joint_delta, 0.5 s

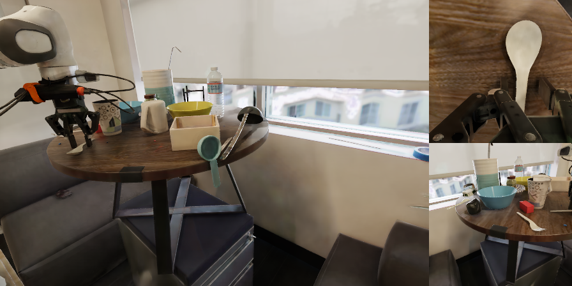R joints 15 -33 1 -159 0 126 -25, 333 92 14, 0 0 -100, -66 75 0, 41. Camera 71 -588 231, 75 55 -36, 57 -82 -5

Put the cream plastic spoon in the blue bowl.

R499507499505498499502499
